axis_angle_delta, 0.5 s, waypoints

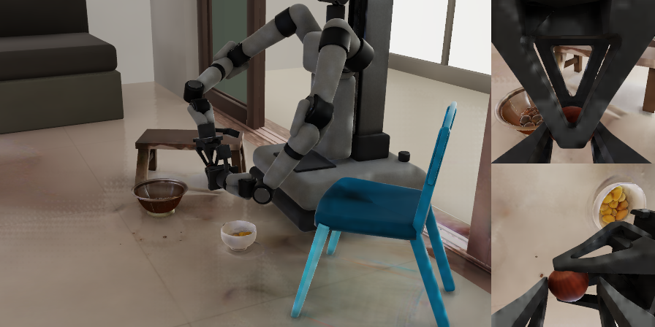R 416 -2 238, -5 25 -97, -15 96 25, 41. L 416 -1 220, 16 -99 0, -99 -16 1, 30. Camera 931 1690 885, -33 -88 -34, -94 35 0

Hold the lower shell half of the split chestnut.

right position: 0.0 -0.4 0.0; rotation: -0.77 -0.09 -0.63 0.5; gripper: 3.9
left position: 0.0 0.0 0.0; gripper: 2.8
